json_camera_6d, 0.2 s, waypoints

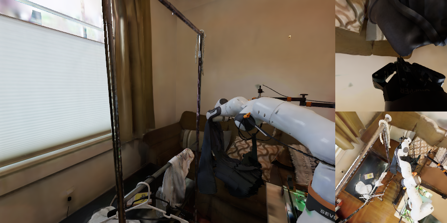R 476 48 1376, 10 37 92, -99 -8 14, 5. Camera 817, 0 -98 -17
{"arm": {"position": [0.476, 0.048, 1.376], "rotation": [-0.123, 0.928, -0.353, -0.987, -0.077, 0.142], "gripper": 0.005}}

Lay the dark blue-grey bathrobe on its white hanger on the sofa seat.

{"arm": {"position": [0.481, 0.081, 1.377], "rotation": [-0.274, 0.919, -0.284, -0.933, -0.182, 0.311], "gripper": 0.000}}
